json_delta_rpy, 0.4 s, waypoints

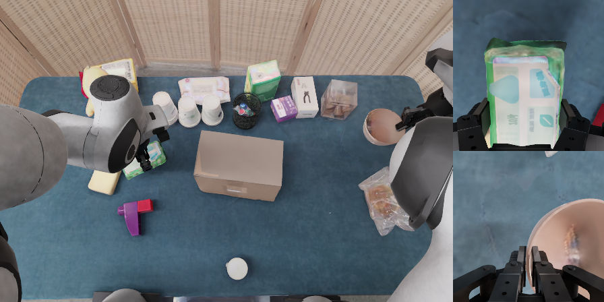R 527 -500 127, -3 25 -97, -7 97 25, 5. L 419 243 84, -5 8 -100, -88 -48 1, 58. Camera 150 0 848, 36 0 -93, 4 -100 1

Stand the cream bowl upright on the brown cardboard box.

{"right": {"position": {"x": -44.7, "y": 124.2, "z": 84.1}, "rotation": {"roll": 0.3, "pitch": -0.5, "yaw": -0.7}, "grip": 0.00}, "left": {"position": {"x": -29.4, "y": 103.9, "z": 5.7}, "rotation": {"roll": 0.6, "pitch": 0.2, "yaw": 41.5}, "grip": 0.36}}
